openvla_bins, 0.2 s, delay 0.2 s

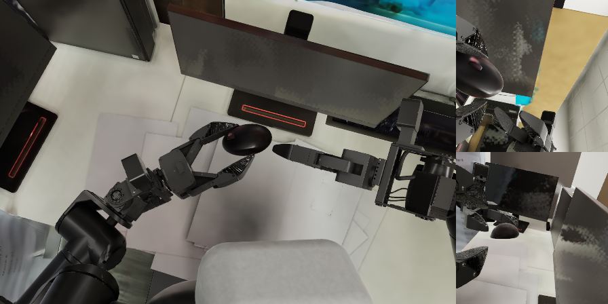R 100 -1 794, -82 -23 52, 50 14 85, 57. L 31 -21 840, 89 -46 -1, 43 83 -37, 63. Camera 1129, 0 -21 -98

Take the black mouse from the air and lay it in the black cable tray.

128 128 128 128 128 128 158 128 128 128 128 128 128 125
